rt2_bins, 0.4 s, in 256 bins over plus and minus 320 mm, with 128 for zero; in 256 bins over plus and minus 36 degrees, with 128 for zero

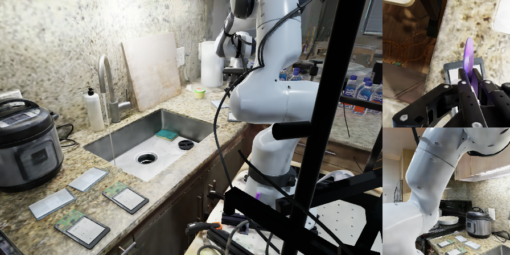R 272 -494 83, -12 33 -94, 98 17 -6, 12. Camera -89 639 577, 42 -78 -47, -88 -48 0

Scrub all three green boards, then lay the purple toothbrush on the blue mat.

0 128 128 128 128 128 128 254
